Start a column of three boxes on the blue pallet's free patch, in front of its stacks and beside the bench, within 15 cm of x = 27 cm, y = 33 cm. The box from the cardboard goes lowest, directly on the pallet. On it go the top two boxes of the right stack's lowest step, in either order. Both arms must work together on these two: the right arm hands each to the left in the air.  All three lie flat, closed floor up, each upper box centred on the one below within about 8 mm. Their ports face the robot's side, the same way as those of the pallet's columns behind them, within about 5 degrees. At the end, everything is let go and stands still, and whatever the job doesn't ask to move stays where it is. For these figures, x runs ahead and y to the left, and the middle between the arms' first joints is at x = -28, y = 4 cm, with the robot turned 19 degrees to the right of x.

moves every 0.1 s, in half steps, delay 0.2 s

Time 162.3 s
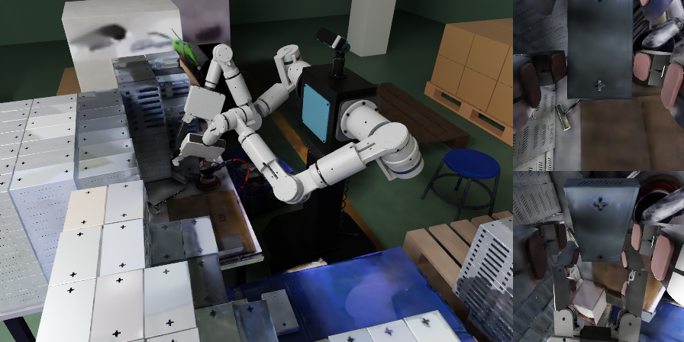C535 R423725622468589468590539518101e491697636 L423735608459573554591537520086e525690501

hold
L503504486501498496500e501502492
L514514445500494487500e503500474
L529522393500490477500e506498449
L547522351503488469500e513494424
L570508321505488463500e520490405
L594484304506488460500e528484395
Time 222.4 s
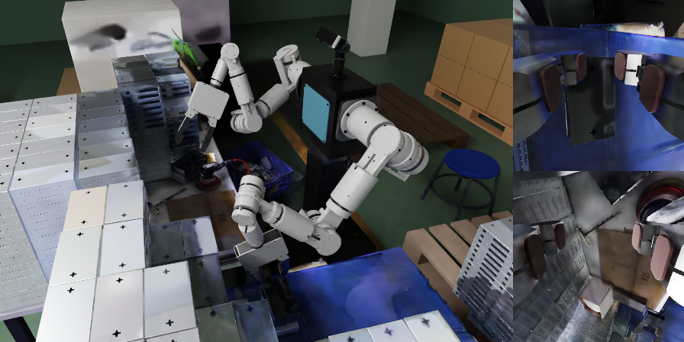C535 R422722626460584462587547513101e492699638 L515774485521592534593470522051e554718472

L492500527
L492500527498500499500e497500501
L494510523494502500500e503504499
L498518518491504501500
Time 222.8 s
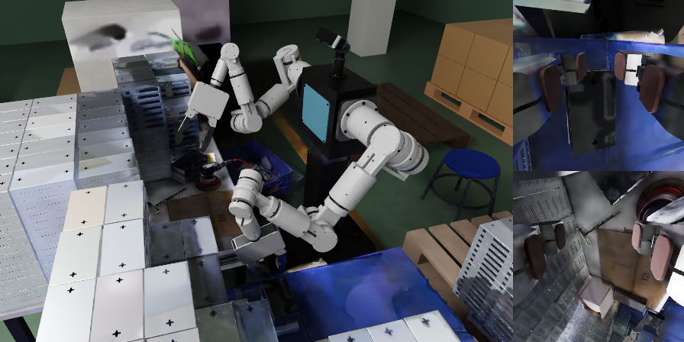C535 R422722626460584462587547513101e492699638 L513774492522592532593470522051e552719476

L497520520494502500500
L495520519494502500500
L497514514
L500518506493502502500
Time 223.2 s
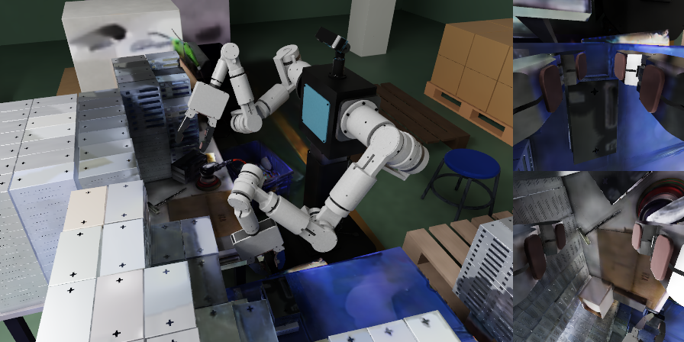C535 R422722626460584462587547513101e492699638 L513778495523594527593471522051e553720477

L500524500490502503500
L501528503493502502500
L502528501491502501500
L502522501493502502500
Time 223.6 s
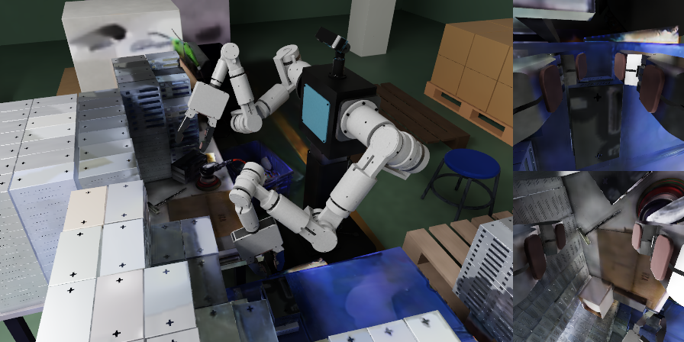C535 R422722626460584462587547513101e492699638 L512782497522595522594473522051e554723479

L502522501493502502500e512510496
L502520501493502502500
L502518501495502502500
L500516500496502500500
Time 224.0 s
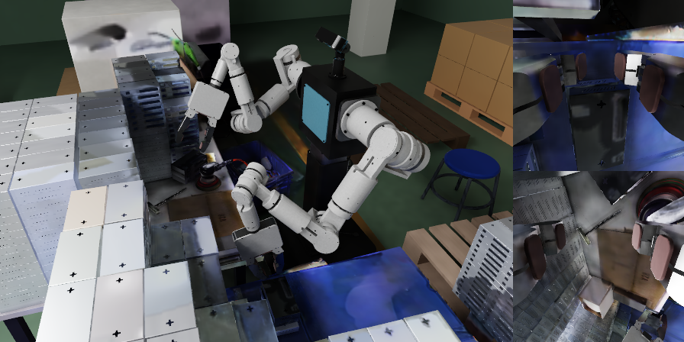C535 R422722626460584462587547513101e492699638 L512787497521597516594476522051e556725480

L500516500496502500500
L502514501496500500500
L502512501496500500500
L500510500
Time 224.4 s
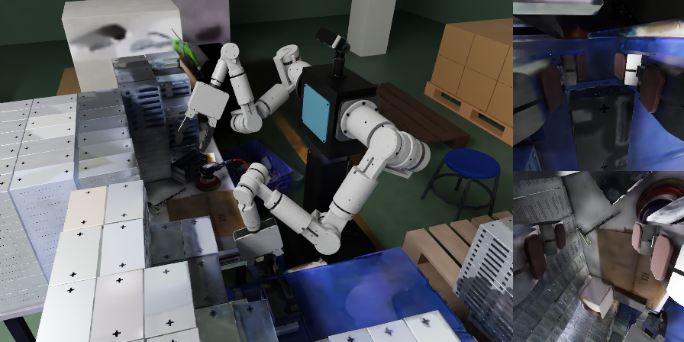C535 R422722626460584462587547513101e492699638 L512790497520597512595478522051e558727480

L500510500497502501500
L502510501e503508514
L502508501497500501500e503508516
L499506502
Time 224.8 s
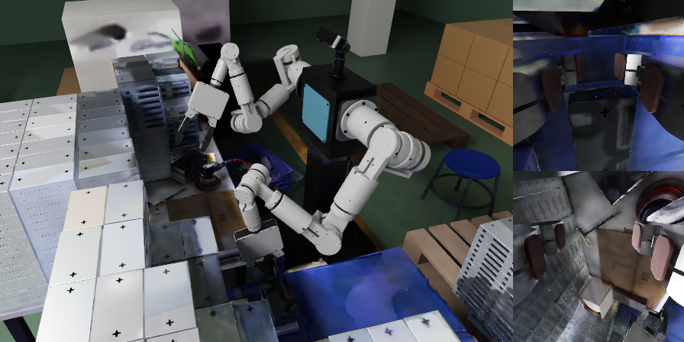C535 R422722626460584462587547513101e492699638 L512793497519598509595479522051e559728481

L500506500498502499500
L500506500
L500506500497500501500
L500504500
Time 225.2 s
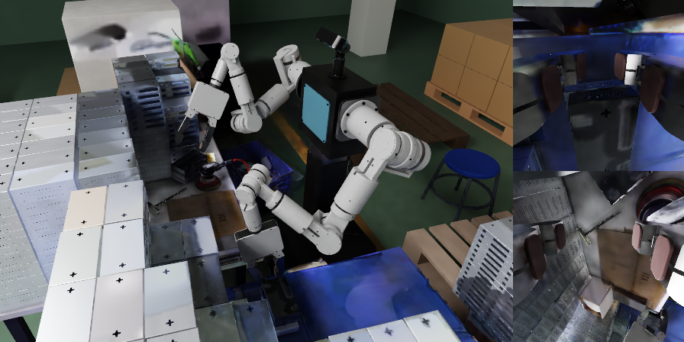C535 R422722626460584462587547513101e492699638 L512794497519598508595480522051e560729482

L502506501
L500504500497500501500
L500504500e501506515
L499506502e499506515
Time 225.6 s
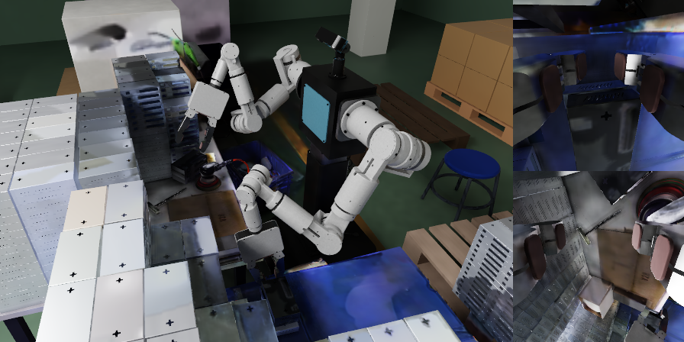C535 R422722626460584462587547513101e492699638 L512795497519598507595480523051e560729483

L500506504
L500504500498502499500
L500504500
L500504500
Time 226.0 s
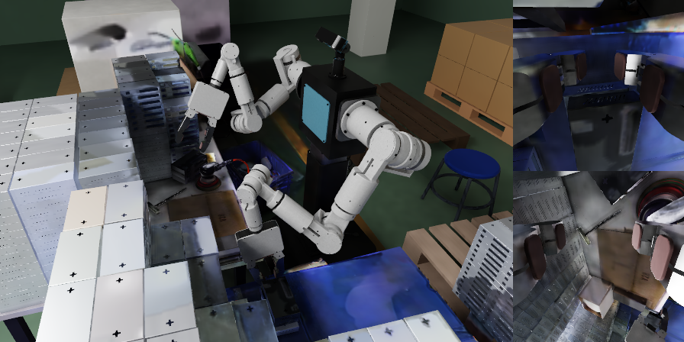C535 R422722626460584462587547513101e492699638 L512796497518598505596481523051e560730484

hold
hold
Le500504511
Le500504511
hold
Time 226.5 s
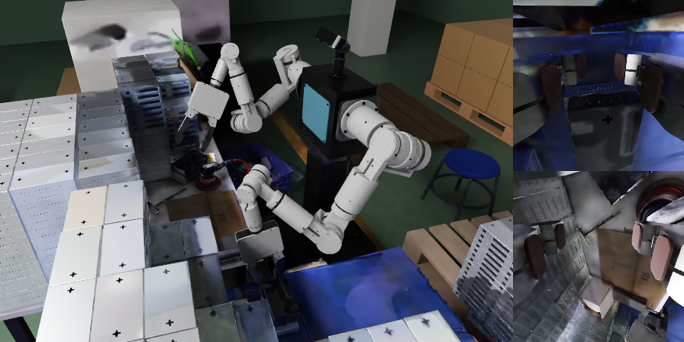C535 R422722626460584462587547513101e492699638 L512797497518598505596481522051e560730485

hold
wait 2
L500506494499498502500
L502512488
L505510491
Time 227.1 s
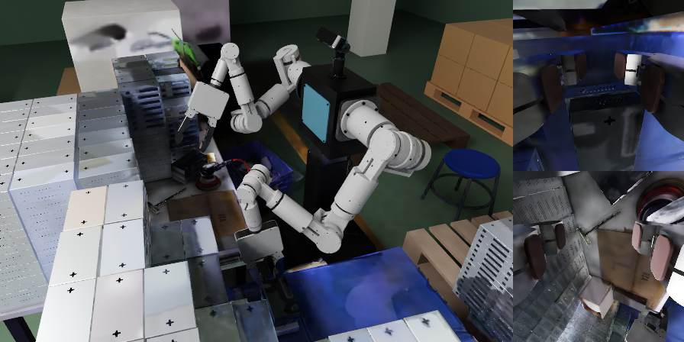C535 R422722626460584462587547513101e492699638 L512797497518598505596481522051e561731486

L503506491
L504506489
L504504489
L502502490e500502506
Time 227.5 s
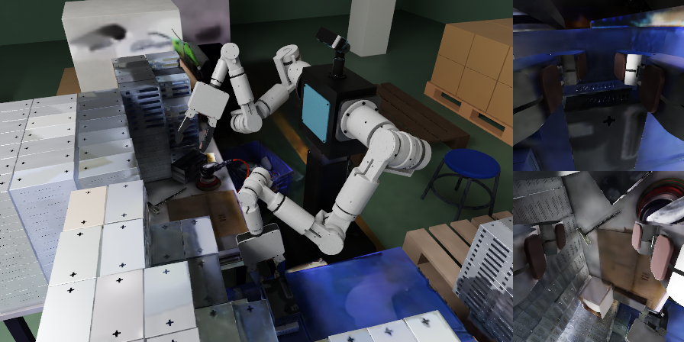C535 R422722626460584462587547513101e492699638 L513799495518598505596481523051e562732485

L502500490e499502508
L502500494
L502500494
L503498492
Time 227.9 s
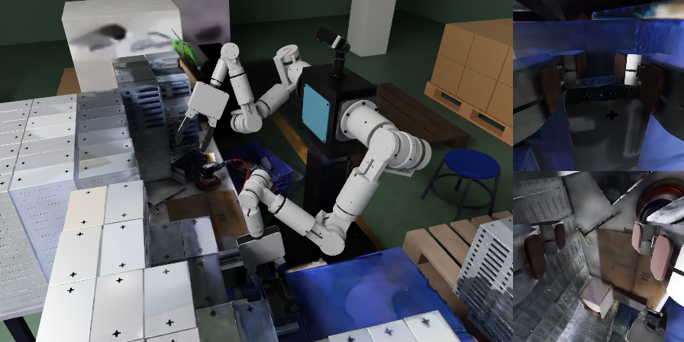C535 R422722626460584462587547513101e492699638 L513799493517598505596482523051e563732485

L502498494
L501498496
L502496494
L502496494e496502511
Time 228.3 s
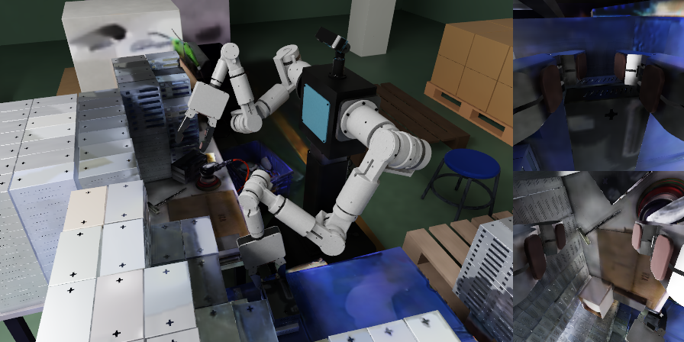C535 R422722626460584462587547513101e492699638 L513799492518598505596482523051e563732485

L501498496e497502514
L501498498
L501498496
L501498496
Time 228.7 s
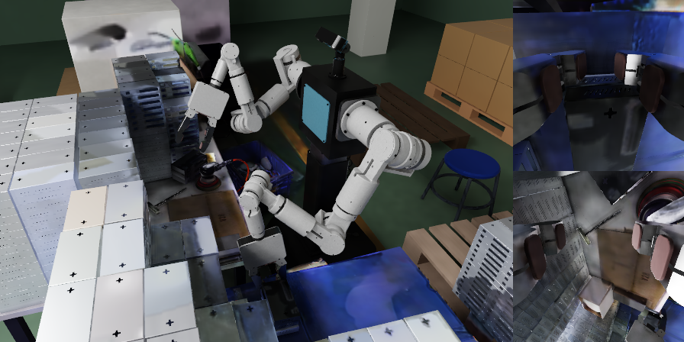C535 R422722626460584462587547513101e492699638 L514799490518598504596482523051e563732485

L501498496
L501498496
L501498496
L501498496e496502511
Le494502515
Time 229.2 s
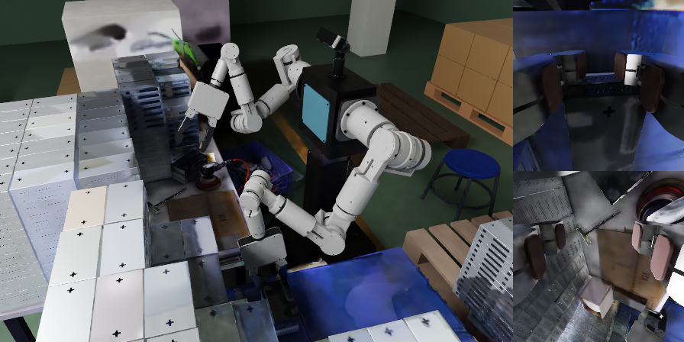C535 R422722626460584462587547513101e492699638 L514798490518598505596482523051e563732485

L500498500
L501498496
L501498496
hold
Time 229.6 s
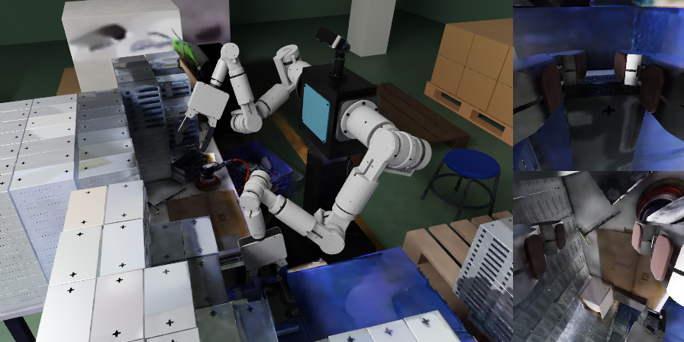C535 R422722626460584462587547513101e492699638 L514798489518598505596482523051e563733487

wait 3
L497492514
L492484527
L491458529508498495500
L492434523517496494500
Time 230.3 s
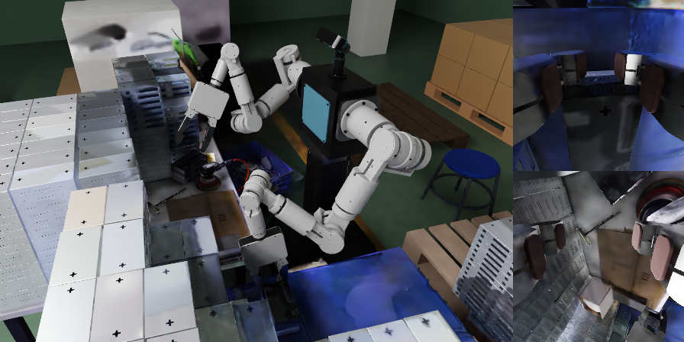C535 R422722626460584462587547513101e492699638 L515797490518598505595481523051e562732487

L487416517522494493500
L487410512522496491500
L490420509520496492500
L491434507517496495500
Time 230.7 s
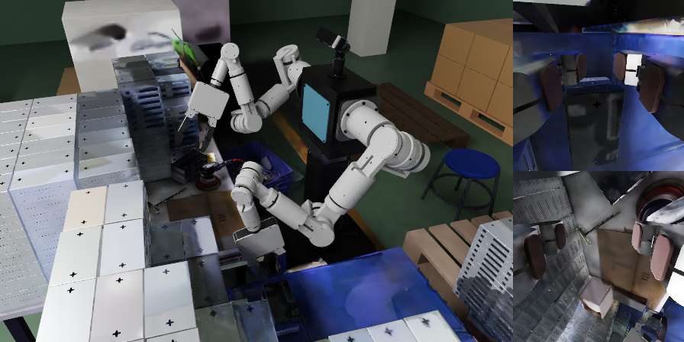C535 R422722626460584462587547513101e492699638 L514783495524596518593473523051e553725488

L494464504509498499500e487478478
L496490500e501494481
hold
hold
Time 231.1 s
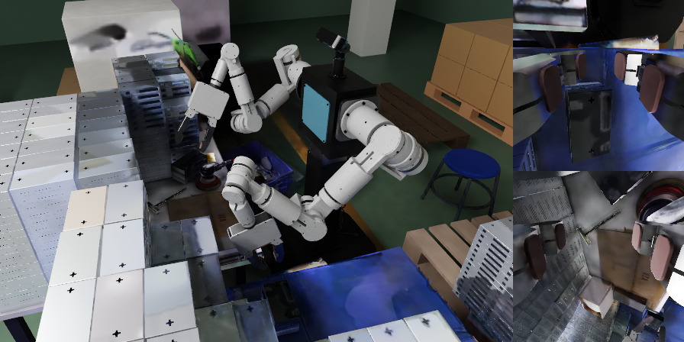C535 R422722626460584462587547513101e492699638 L512771497526593528592468521051e546717486

hold
L500500500500500500540
L500500500500500500540
L500500500500500500524
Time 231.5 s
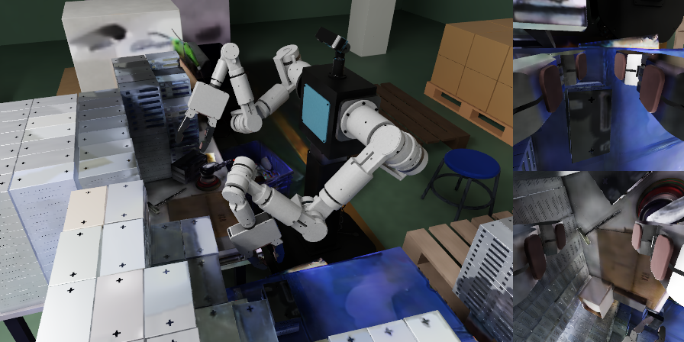C535 R422722626460584462587547513101e492699638 L512771497526593528592468521063e546717485

L500500500500500500512
hold
hold
hold
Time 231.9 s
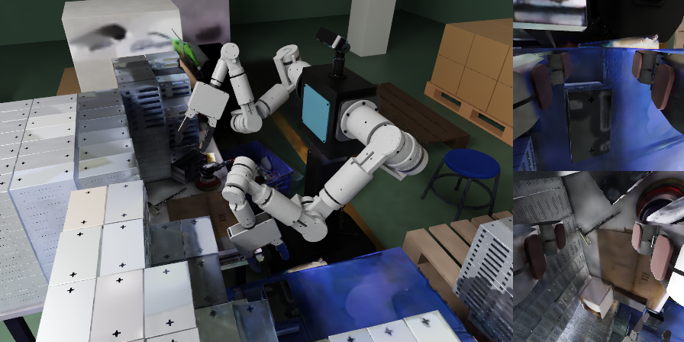C535 R422722626460584462587547513101e492699638 L512771497526593528592468521100e546717485

hold
hold
hold
hold
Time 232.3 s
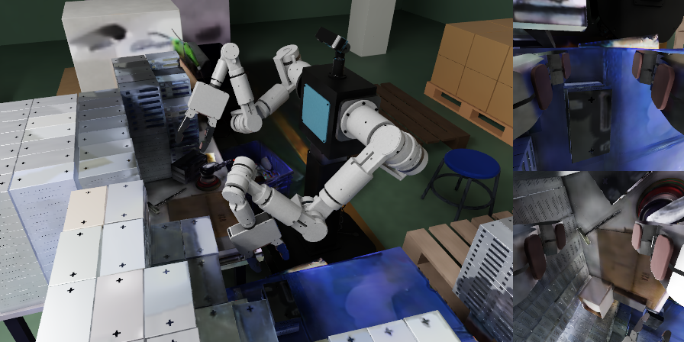C535 R422722626460584462587547513101e492699638 L512771497526593528592468521100e546717485

hold
hold
hold
hold
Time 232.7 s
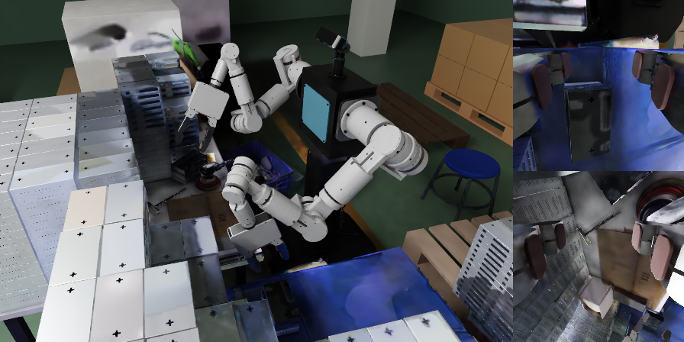C535 R422722626460584462587547513101e492699638 L512771497526593528592468521100e546717485

hold
hold
hold
hold
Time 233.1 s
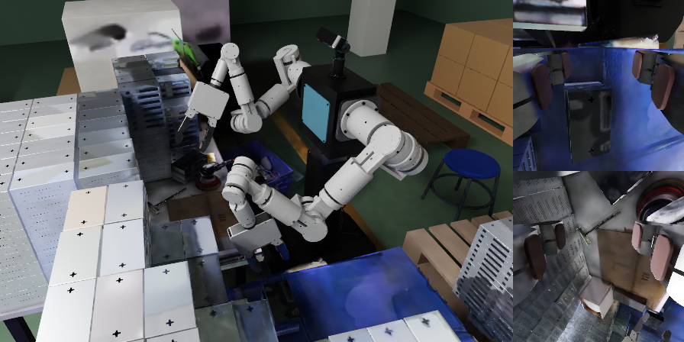C535 R422722626460584462587547513101e492699638 L512771497526593528592468521100e546717485

done
